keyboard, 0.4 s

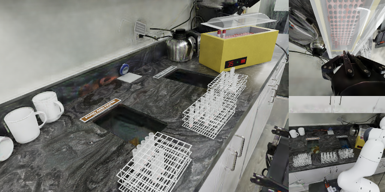R 455 148 1042, -54 82 -17, 33 2 -94, 7. Camera 414, -3 49 87, 100 7 0

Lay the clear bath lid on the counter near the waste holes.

> a74 f3 s69 e8 x7
